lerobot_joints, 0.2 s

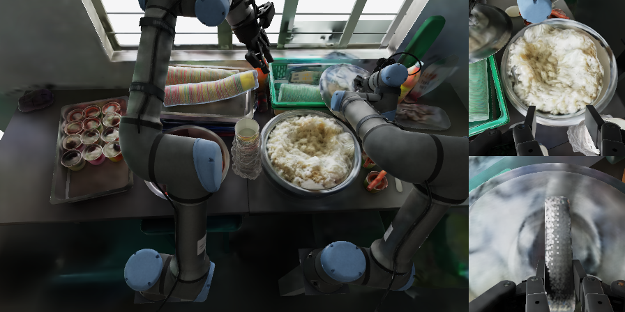R joints -100 -114 -95 -23 87 24, 718 -575 224, 59 -15 -79, -51 -83 -22, 29. L joints -101 -119 -34 -123 55 100, 566 -99 494, -20 -54 -82, -94 35 0, 50. Camera -130 47 1081, 51 -3 -86, -4 -100 1
{"right_j1.pos": -99.5, "right_j2.pos": -113.9, "right_j3.pos": -95.4, "right_j4.pos": -23.2, "right_j5.pos": 87.1, "right_j6.pos": 24.3, "right_grip.pos": 33, "left_j1.pos": -101.3, "left_j2.pos": -119.2, "left_j3.pos": -34.3, "left_j4.pos": -122.6, "left_j5.pos": 55.3, "left_j6.pos": 99.8, "left_grip.pos": 57}

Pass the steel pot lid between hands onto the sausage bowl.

{"right_j1.pos": -99.6, "right_j2.pos": -112.3, "right_j3.pos": -94.1, "right_j4.pos": -26.3, "right_j5.pos": 87.1, "right_j6.pos": 24.2, "right_grip.pos": 0, "left_j1.pos": -101.3, "left_j2.pos": -119.2, "left_j3.pos": -34.3, "left_j4.pos": -122.6, "left_j5.pos": 55.3, "left_j6.pos": 99.8, "left_grip.pos": 57}
